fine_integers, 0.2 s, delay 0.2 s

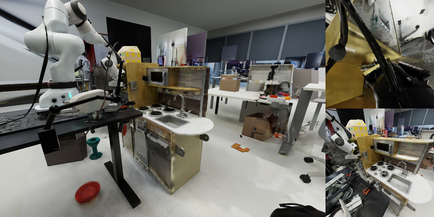R 500 391 222, 51 55 -66, -74 68 -1, 0. Camera -49 -955 404, 60 74 -29, 78 -63 0
50025,39143,22181,-9380,21283,4189,37

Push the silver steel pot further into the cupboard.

50708,39574,22095,-9093,21128,4262,0
